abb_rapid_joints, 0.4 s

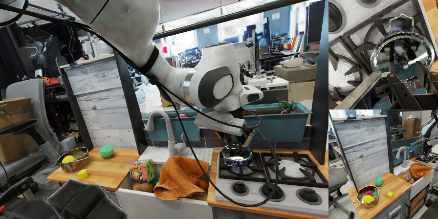R joints -27 71 -2 -65 4 149 -6, 701 -374 84, 20 -9 -98, 42 91 1, 36. Camera 184 -382 411, 86 41 -30, 37 -91 -19
MoveAbsJ [-27.4,71.0,-1.5,-64.7,4.0,148.8,-5.9], vmax, fine, tool0;
g_MoveTo 35.7;

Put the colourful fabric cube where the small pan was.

MoveAbsJ [-23.9,59.6,-2.2,-81.1,3.0,152.4,-6.0], vmax, fine, tool0;
g_MoveTo 75.7;
